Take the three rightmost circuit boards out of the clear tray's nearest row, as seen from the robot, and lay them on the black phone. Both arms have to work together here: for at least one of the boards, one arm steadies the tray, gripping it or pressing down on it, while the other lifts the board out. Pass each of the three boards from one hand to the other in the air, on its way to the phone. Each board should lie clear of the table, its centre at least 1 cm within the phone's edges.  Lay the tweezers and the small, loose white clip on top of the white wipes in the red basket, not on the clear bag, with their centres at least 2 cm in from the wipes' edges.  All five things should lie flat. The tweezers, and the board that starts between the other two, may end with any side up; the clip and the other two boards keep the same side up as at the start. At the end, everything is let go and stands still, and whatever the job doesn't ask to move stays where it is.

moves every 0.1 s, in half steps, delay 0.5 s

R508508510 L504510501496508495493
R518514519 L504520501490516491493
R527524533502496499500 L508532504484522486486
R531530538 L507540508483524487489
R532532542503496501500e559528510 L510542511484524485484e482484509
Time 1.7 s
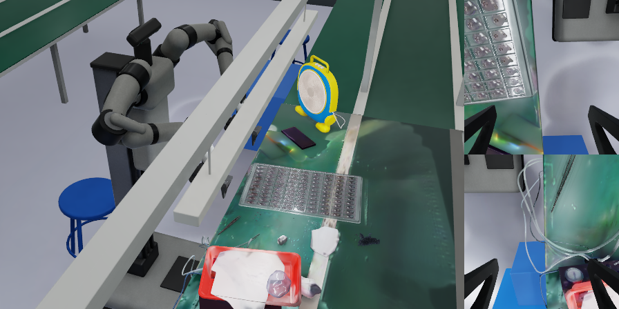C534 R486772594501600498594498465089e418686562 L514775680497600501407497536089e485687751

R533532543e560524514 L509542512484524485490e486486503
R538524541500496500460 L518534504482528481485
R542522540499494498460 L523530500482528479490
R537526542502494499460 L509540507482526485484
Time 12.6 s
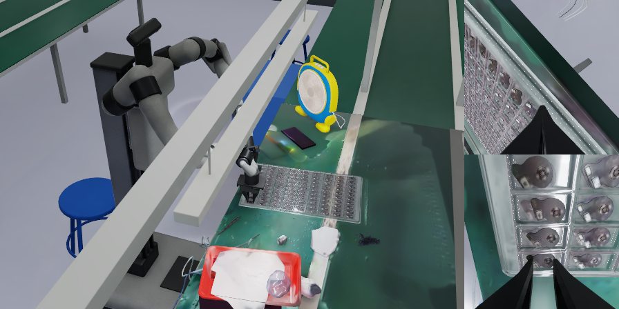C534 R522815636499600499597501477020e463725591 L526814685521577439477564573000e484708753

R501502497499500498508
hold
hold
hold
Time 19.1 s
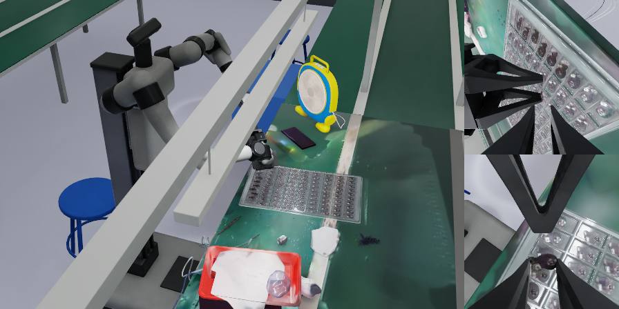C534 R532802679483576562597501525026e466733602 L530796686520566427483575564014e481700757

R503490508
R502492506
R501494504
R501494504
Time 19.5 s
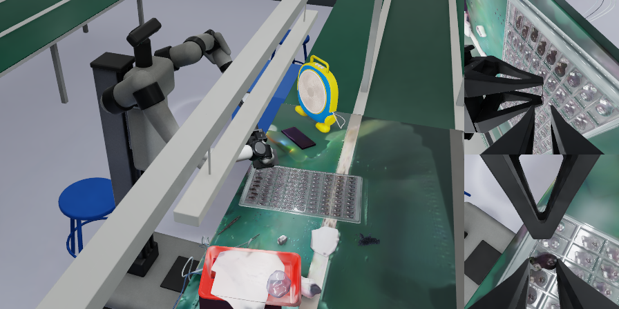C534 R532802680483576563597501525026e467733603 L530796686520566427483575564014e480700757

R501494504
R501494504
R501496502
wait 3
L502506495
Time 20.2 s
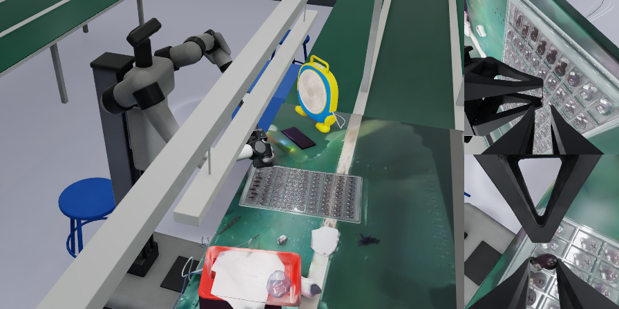C534 R532801681483576563597501525026e467733603 L530796686520566427484575564014e480700757

L505510490
L505514485
L507518483
L507516485500498500495
L506512487499498498495
L506506494499498498495
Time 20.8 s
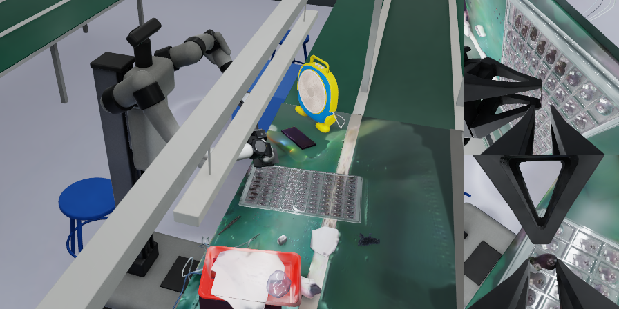C534 R532801681483576563597501525026e467733603 L531796685520566428484575564014e481701757

L506504500
L509502501500498500493
L508502499500498500495e496512506
L507502502e494512506
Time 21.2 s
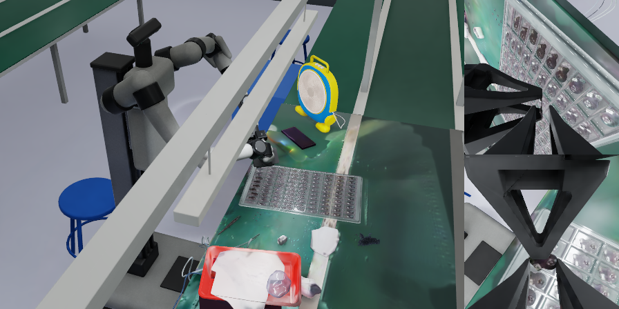C534 R532801681483576563597501525026e467733603 L531799682519566427484575564009e481704756

R495500504 L501504504
R496500506502498499514 L499504504
R498500505502498499507 L503502503
L504500501
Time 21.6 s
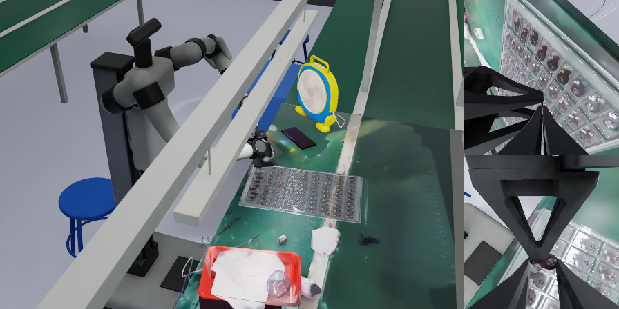C534 R533801680484577562597501524026e467733603 L531799681519565427484576563001e481705756

hold
R500508489 L497494503
R503510484 L495490510
R502514470492506501500 L502484523500496500499
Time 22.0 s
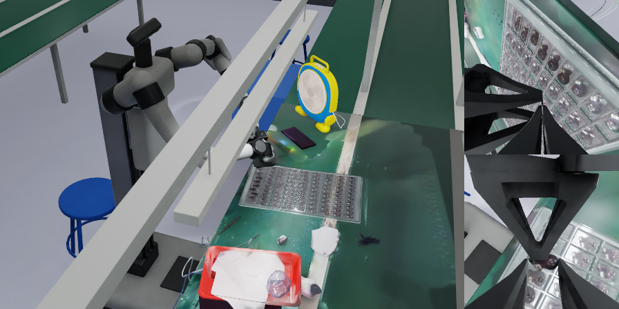C534 R533800681483576563597500526034e467733603 L532799681520566427483575564001e481706757

R499520451485512501500 L509480531500492500499
R495518438476516498500 L522484537501486502499
R493508439470520498500 L534490536501480502499
R493502441470522498492 L541496538501478504499
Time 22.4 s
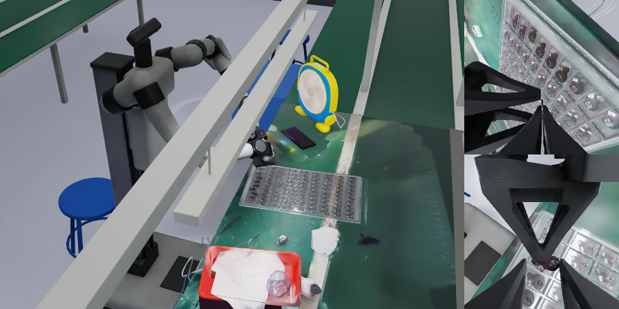C534 R532800681483576563596499527033e467733602 L532799683520567428483575564001e481705757

R495502438469522496492 L542502544503476503499
R492504437467520497500 L544500544503476503499
R492504437467520497500 L545500541503478503499
R495502438469520496500 L545500543505478502499
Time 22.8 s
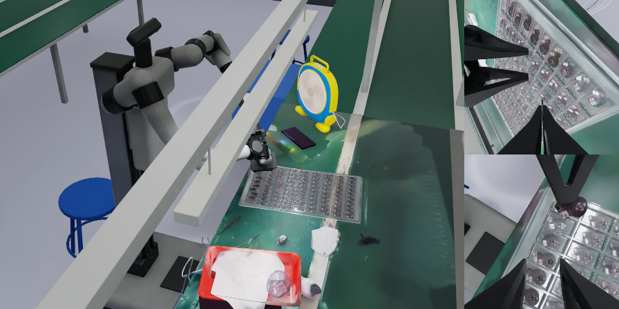C534 R530803672488584553599504516033e465731598 L535797690526568431476574563001e480701758

R495502438469520496500 L545500541505476502499
R494502436467520497500 L544500539503476503499
R493500441466520495500 L545500543503476503499
R495502446470518494500 L545498541503476503499
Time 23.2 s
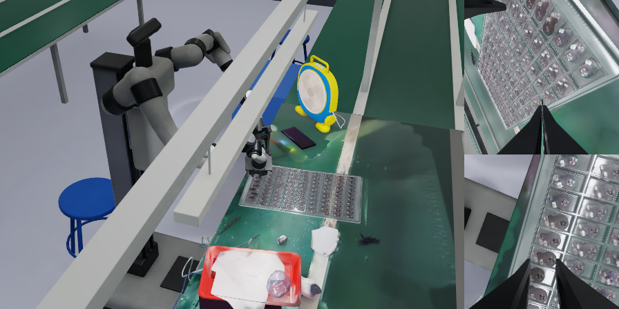C534 R527804661494594535600506501025e464726593 L543798698534570437463572559001e480700758

R496506453475516496500 L544498539503478503499
R502518470483510495500 L543500537503478503499
R507530483490506495500 L545500537503476503499
R504532488493504498500 L542500534501478504499
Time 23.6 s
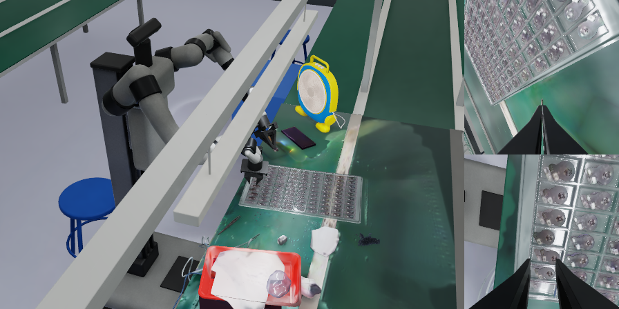C534 R524805649498599513599504485025e464723592 L551799708542573446451568554001e480700758

R500526494 L543500536501478504499
R506510498 L543500537503476503499
R508502497 L542500534503476503499
R507502495 L543500531501478504499
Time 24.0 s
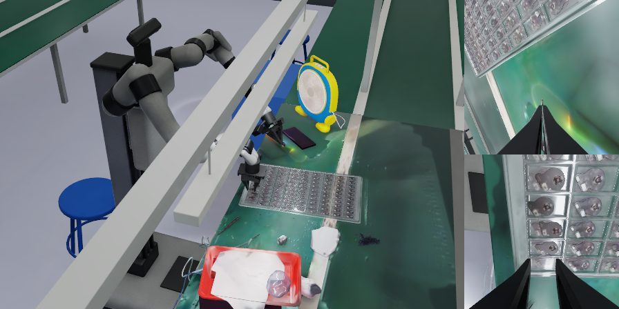C534 R523808643500600501597500477025e465723593 L559799717548576457441565548001e480700758

R506502494 L545500535501478504499
R503500497 L543500536503476503499
L542500534503476503499
L543500531501478502499
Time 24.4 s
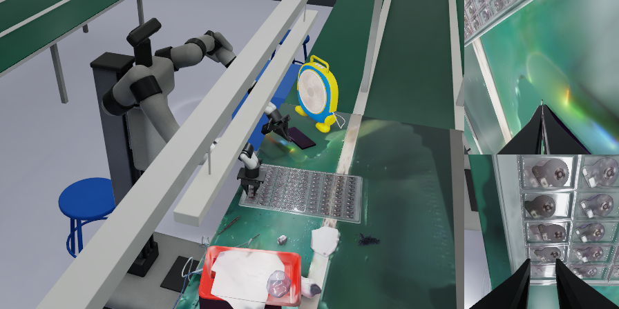C534 R522811643499600500597501476025e465725595 L567800726553579468431562539001e482702757

L544500533501478502499
L525502516501486502499
L520504510499490503499
L526508514499488503499
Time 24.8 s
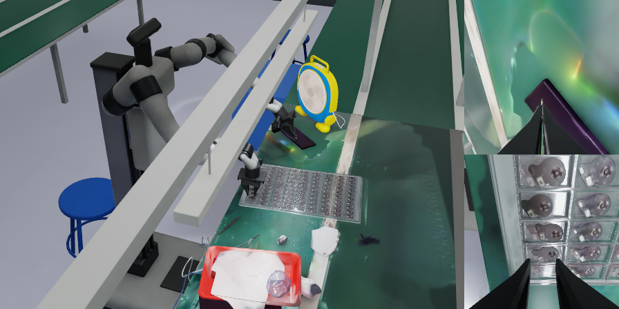C534 R523812642500600500597500476025e465725595 L575801735555581479424558528001e483705756

L524506515500488500499
L515512501500494500499
L511516496
L509518497
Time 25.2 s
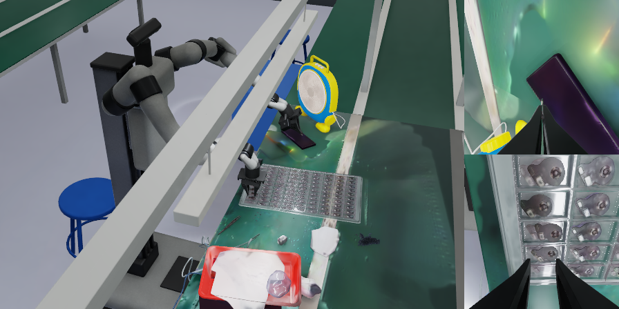C534 R523812642500600499597500476025e465725595 L581801740555582487420557520001e485708754

L507516495498500501499
L502516493
L502510493
L502508493
